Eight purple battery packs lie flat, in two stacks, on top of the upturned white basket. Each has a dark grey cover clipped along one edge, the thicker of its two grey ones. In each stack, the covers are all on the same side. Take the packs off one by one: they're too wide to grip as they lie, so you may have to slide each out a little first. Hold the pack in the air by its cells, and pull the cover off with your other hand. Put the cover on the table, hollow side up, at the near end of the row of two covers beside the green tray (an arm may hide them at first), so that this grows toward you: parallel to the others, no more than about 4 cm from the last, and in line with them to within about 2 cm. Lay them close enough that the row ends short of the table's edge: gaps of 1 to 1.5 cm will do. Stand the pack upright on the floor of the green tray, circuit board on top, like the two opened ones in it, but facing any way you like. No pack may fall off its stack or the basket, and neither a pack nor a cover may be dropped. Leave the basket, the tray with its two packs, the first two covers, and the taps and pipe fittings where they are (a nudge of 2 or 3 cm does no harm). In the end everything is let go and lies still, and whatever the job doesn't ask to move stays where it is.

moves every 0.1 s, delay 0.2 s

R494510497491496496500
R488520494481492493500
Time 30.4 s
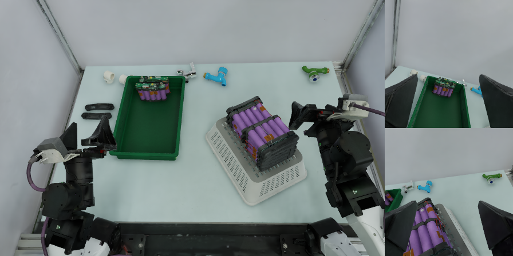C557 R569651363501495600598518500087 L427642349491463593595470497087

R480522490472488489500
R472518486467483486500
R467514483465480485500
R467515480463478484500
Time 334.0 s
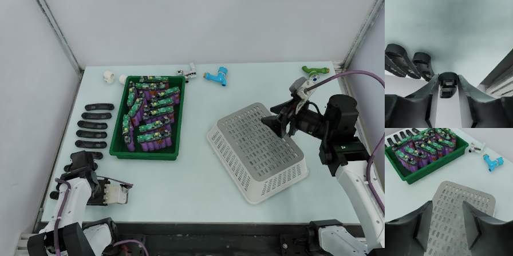C557 R543667367425518564565501576042 L397729331478597514500514401025

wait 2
L499504504497499498490
L498509506494499497490
L498512506491499496490
L498510508491500497490
L497505513495500498490
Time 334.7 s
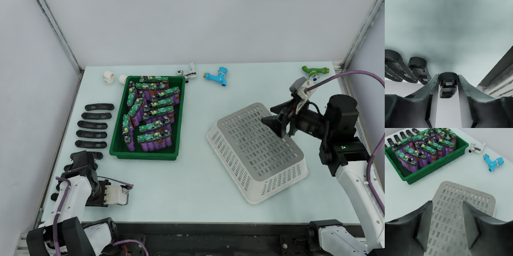C557 R543667367425518564565501576042 L398731329480598507500507400025

L496502514496499498490
L496501513
L498500511
L501499509503499498490
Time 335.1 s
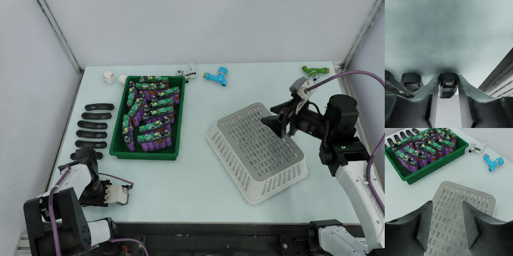C557 R543667367425518564565501576042 L397735329481598495500495400025

L502499508503499498490
L502499508503499498514
L502499508503499498511
L501499507503499498511
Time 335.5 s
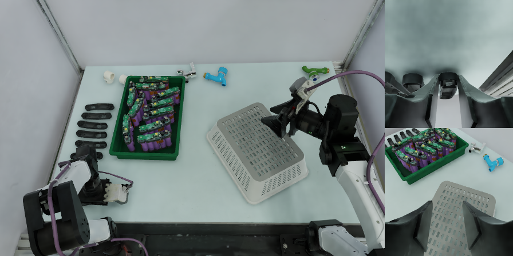C557 R543667367425518564565501576042 L396735330481598494500494400025

L500498506503499499500
L500497505
L499498503
L499494496505499502500
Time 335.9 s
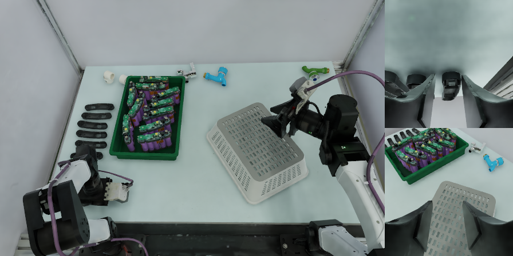C557 R543667367425518564565501576042 L397735331483598496500496400036

L499489491510498503500
L500482487512498504500
L502481480509499503500
L504480481500499500500
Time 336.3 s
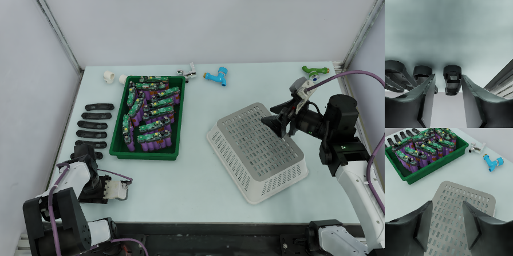C557 R543667367425518564565501576042 L396731333481598505500505400036

L505480484493499498500
L505472492491499498500
L503459503494499499500
L501457511497500500500
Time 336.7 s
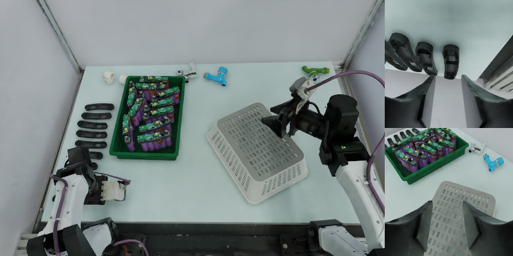C557 R543667367425518564565501576042 L396723331479597512502513401036

L501459513499500501500
L501477505
L502491497496500500500
L501501491495500500500
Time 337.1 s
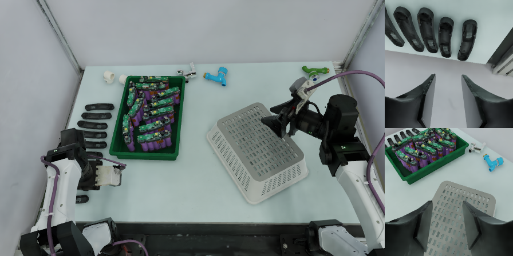C557 R543667367425518564565501576042 L396709338479597515502515401036

L501503491496500500500
L500502494497500501500
L500502495
L500501495
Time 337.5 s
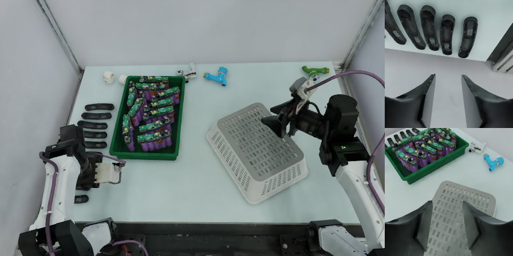C557 R543667367425518564565501576042 L396707338479597513502514401036

L500501496
L500501497
L499501498
hold
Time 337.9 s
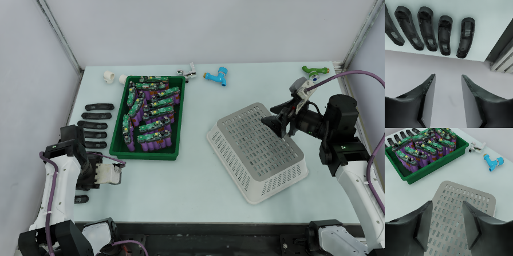C557 R543667367425518564565501576042 L397708337479597512502513401036

hold
hold
hold
hold
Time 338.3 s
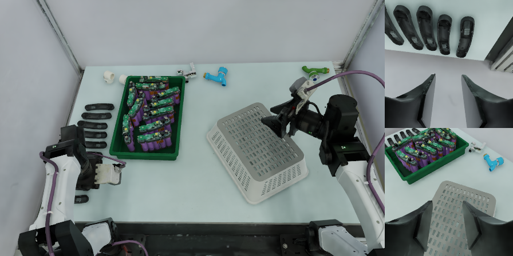C557 R543667367425518564565501576042 L396707337479597511502512401036

L495510512504503503500
L490519524507506506500
L488531528508508507500
L486536532507509508500
L489537525504508506500
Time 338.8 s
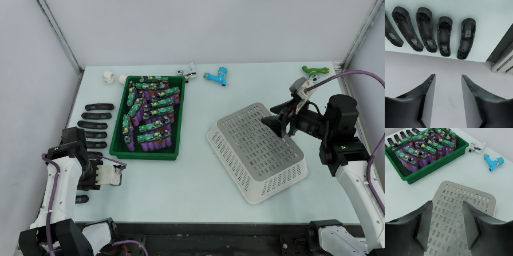C557 R543667367425518564565501576042 L395713339476596513500513401036

L491535519501506504500
L495532510498504501500
L497531503495503500500
L498521502497503500500
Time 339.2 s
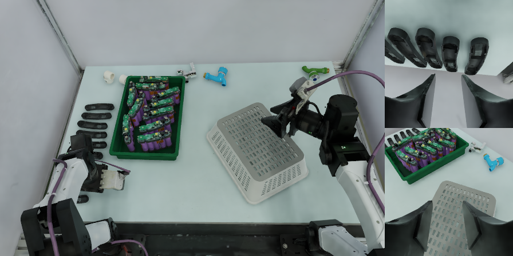C557 R543667367425518564565501576042 L394725342475596512494511401036

L498511502
L497503504
L497500505
L498501503
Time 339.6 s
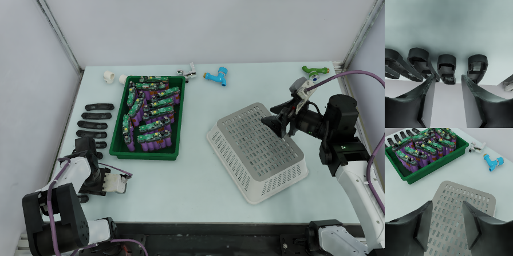C557 R543667367425518564565501576042 L394730341476597509494508400036

L498501502
L498501502
hold
hold
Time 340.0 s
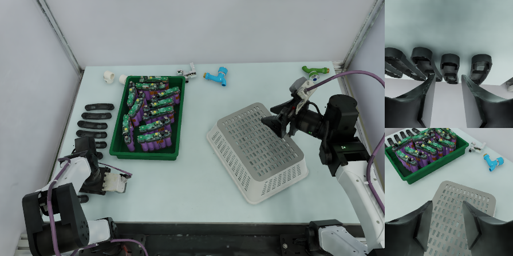C557 R543667367425518564565501576042 L394730342475596510492509401036

hold
hold
hold
hold
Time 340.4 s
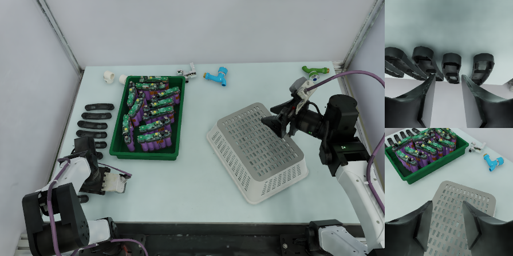C557 R543667367425518564565501576042 L394730343475596511491509401036

hold
L500503497498499499500
L500505496497499499500
L500507496496499499500
L501507496496499498500
L501507498496499498500
L500506500496499499500
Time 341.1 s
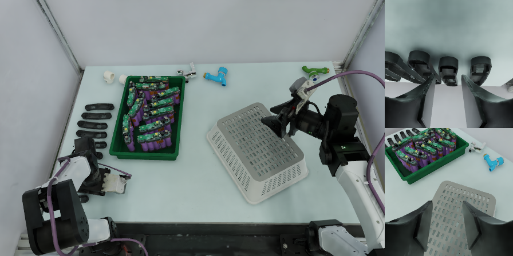C557 R543667367425518564565501576042 L394732342476597508492506401036

L500505502496500499500
L500504504497500499500
L499499506
L498496508
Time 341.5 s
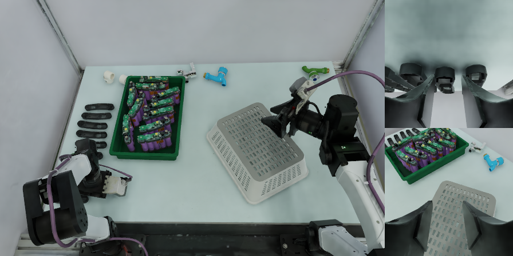C557 R543667367425518564565501576042 L394735340477597501492500400036

L498493509
L498493509
L498493509
L498493509
L498493509
L499495507
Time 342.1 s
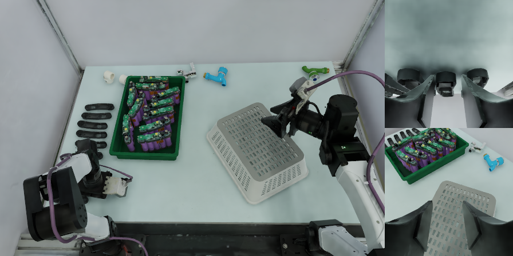C557 R543667367425518564565501576042 L394736340478598500492498400036

L500497503
hold
hold
hold
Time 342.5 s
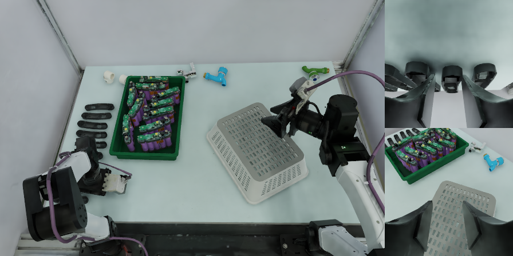C557 R543667367425518564565501576042 L393734342477597502492500400036

L501500499500500500464
L501500499500500500464
L501500500500500500476
L501500500500499500476
L500500499500499500476
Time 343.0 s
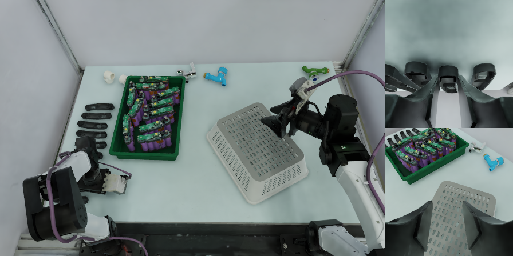C557 R543667367425518564565501576042 L393734342477597502492500400024

L502500499500500500490
L504500498500501500490
L507500497500503500490
L509500497501504500490
L509501496501503500490
L508503493499503500490
L507507490498502499490
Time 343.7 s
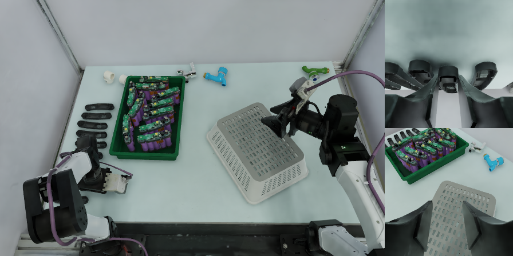C557 R543667367425518564565501576042 L394733343477597504490502401024

L506508489497501499490
L505508489497501499514
L504507491498501499512
L504507491498501499511
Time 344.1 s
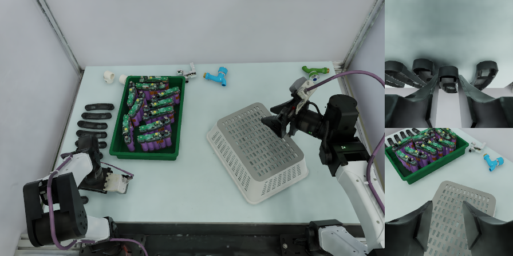C557 R543667367425518564565501576042 L395733343477597506489503401025

L504507491
L504506493
L503504497
L501497499503500501500
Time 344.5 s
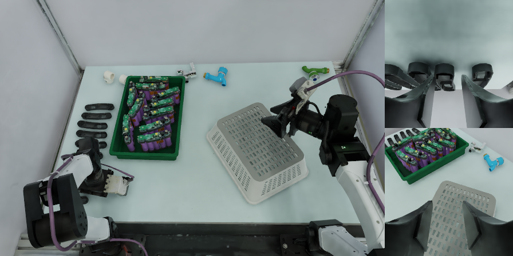C557 R543667367425518564565501576042 L396734341477597504488501401036

L500491498507499502500
L500484497513499503500
L499478498517498504500
L496482492511494502500
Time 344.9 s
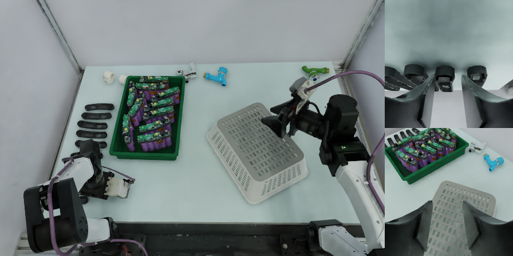C557 R543667367425518564565501576042 L396733340476597507488504401036

L493487486504489500500
L491497481498486498500
L489500479497484498500
L491504482498487498500
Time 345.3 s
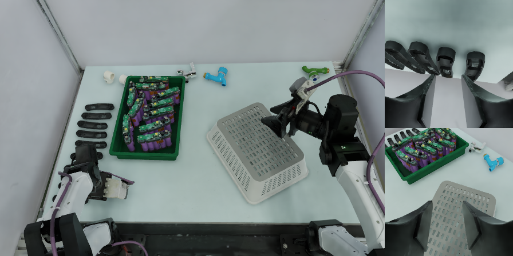C557 R543667367425518564565501576042 L396727338473595518491516402036

L493508485498491499500
L496507490498495499500
L497506493499496500500
L497502498
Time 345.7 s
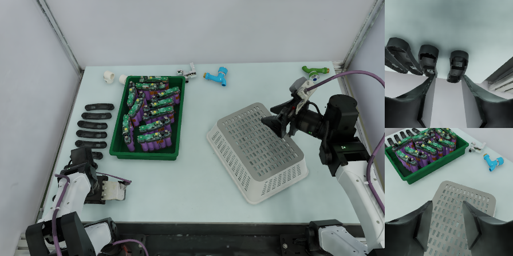C557 R543667367425518564565501576042 L394729333474596512501513401036

L496501499
L496500500
L496500501
L496500501
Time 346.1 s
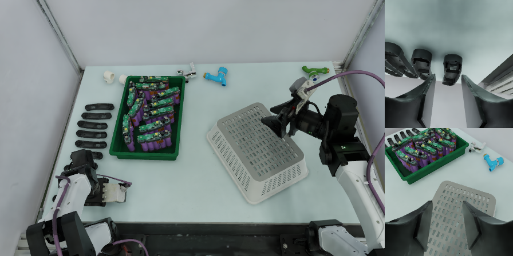C557 R543667367425518564565501576042 L394730331474596511502512401036

L497500501
L498500500
hold
hold
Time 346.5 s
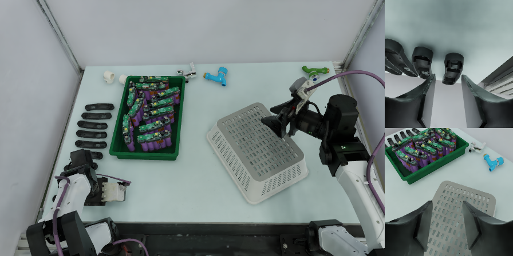C557 R543667367425518564565501576042 L394730332474596512504513401036

hold
L500502498498500499500
L500504497497500499500
L500506496495500498500
L500507497495500498500
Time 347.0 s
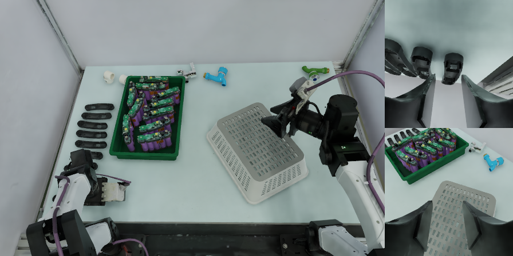C557 R543667367425518564565501576042 L393730331473596511505512401036

L500506499494501498500
L500505502494501498500
L500504505494501498500
L499502508495501498500
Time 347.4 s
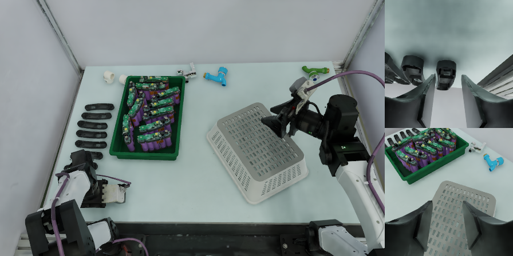C557 R543667367425518564565501576042 L394733329476597504506505400036

L501501506497502498500
L503500504498502497500
L502496507501502498464
L501495507502501498464
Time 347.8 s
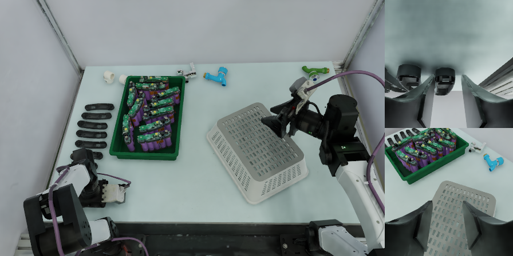C557 R543667367425518564565501576042 L393735329476597497506499400036

L502495507502501498475
L502495507502502498475
L501495507502502499475
L503496506502503499490
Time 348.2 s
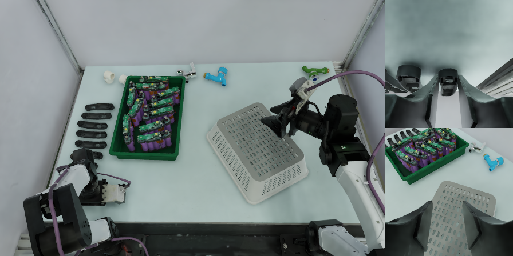C557 R543667367425518564565501576042 L393735329476597497506499400025

L506497503501504500490
L508498502501506500490
L509499500501506500490
L509501499500506500490
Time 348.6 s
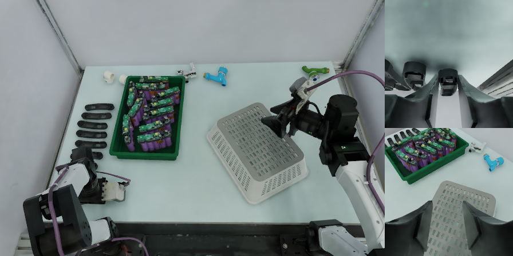C557 R543667367425518564565501576042 L393734331477597500506501400025

L509503497499505500490
L508505495498505500490
L506506493498503500490
L505506492498502500490
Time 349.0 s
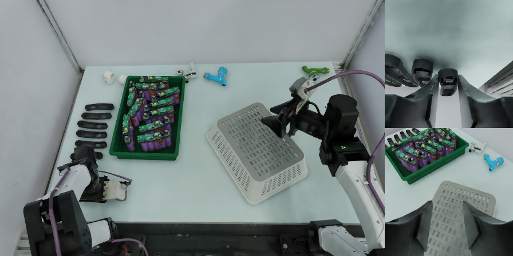C557 R543667367425518564565501576042 L395733333476597503502504400025

L504506491497502499490
L504507491497502499490
L504506492497502499490
L503504495
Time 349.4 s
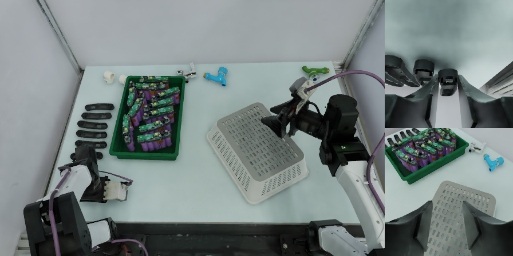C557 R543667367425518564565501576042 L395733332476597504501504400025

L502502498
hold
hold
L500500500500500500514
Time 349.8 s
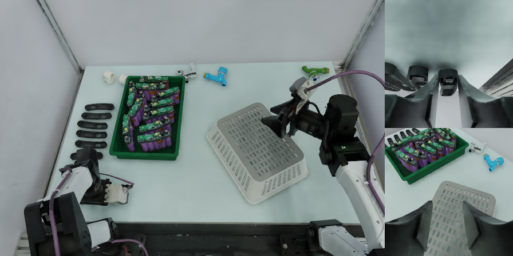C557 R543667367425518564565501576042 L396734331477597502499502400025

L500500500500500500511
L500500500500500500511
hold
hold
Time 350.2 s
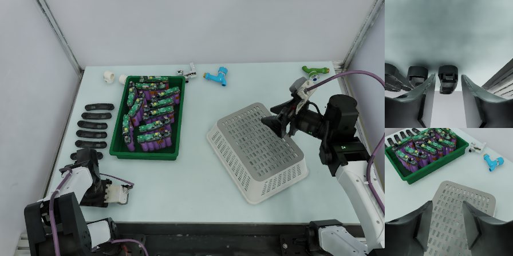C557 R543667367425518564565501576042 L396734331477597502499502400036

hold
L500495498505500502500
L501491496511500503500
L502483493513499504500
L502478492512499504500
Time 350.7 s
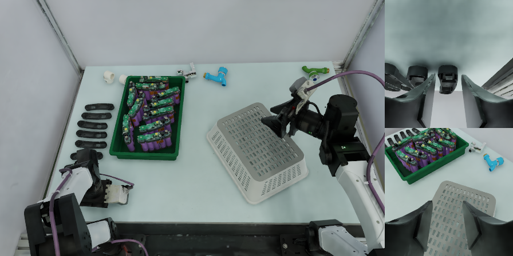C557 R543667367425518564565501576042 L396734330476597504499504400036

L502473499505499502524
L502471504500498500524
L501462514497497500517
L499450525499496500500
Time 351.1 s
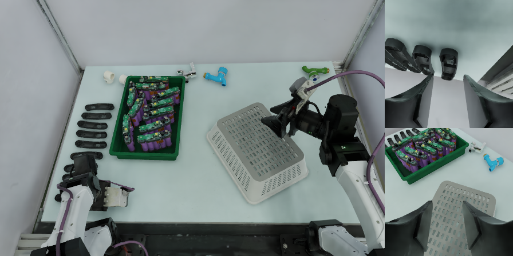C557 R543667367425518564565501576042 L397727329473595517497517401050

L499444530501496501500
L499443528501496501500
L498448527501496501500
L497451527502496502500
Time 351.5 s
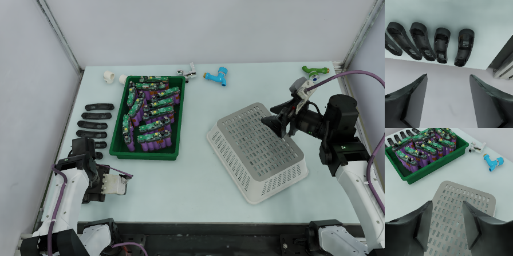C557 R543667367425518564565501576042 L398715337475595516495515401059

L496468518502496502500
L496481509501496502500
L496490501501495502500
L495492501501496502500
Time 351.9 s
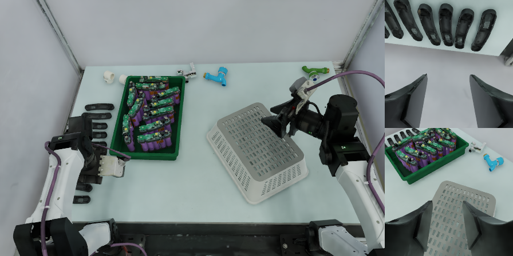C557 R543667367425518564565501576042 L399703345475595517495516401059

L495491504502496502500
L495491505503496502500
L495491506503496502500
L496494504502497502500
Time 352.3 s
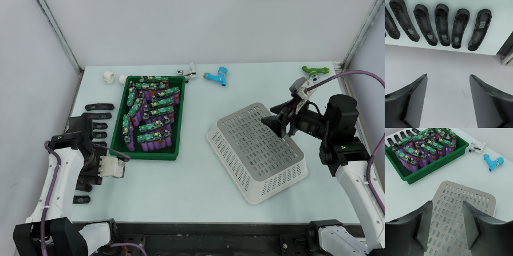C557 R543667367425518564565501576042 L399702343475596515496515401059

L497497502
hold
hold
hold
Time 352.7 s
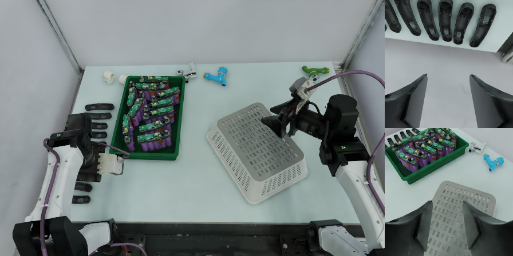C557 R543667367425518564565501576042 L398701344473595516499516401059

hold
hold
hold
hold
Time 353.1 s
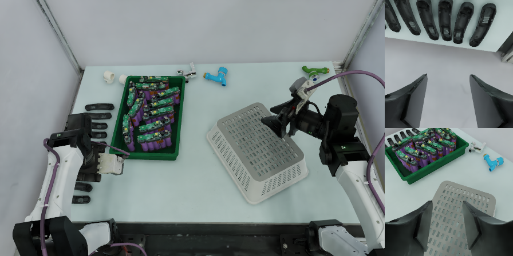C557 R543667367425518564565501576042 L398701344473595516499516401059

hold
hold
hold
hold
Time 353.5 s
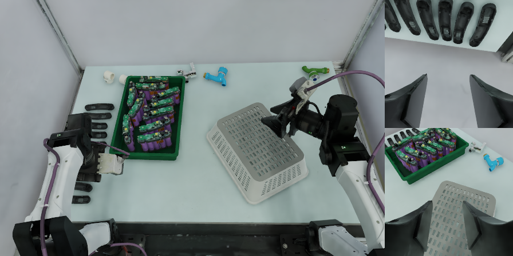C557 R543667367425518564565501576042 L398701344473595516499516401059

hold
hold
hold
hold
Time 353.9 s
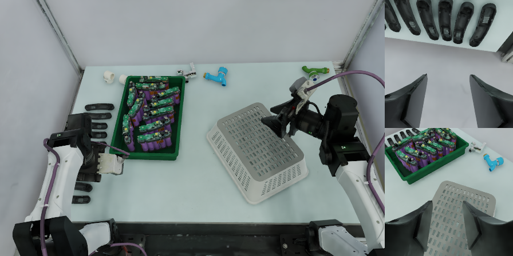C557 R543667367425518564565501576042 L398701344473595516499516401059

done
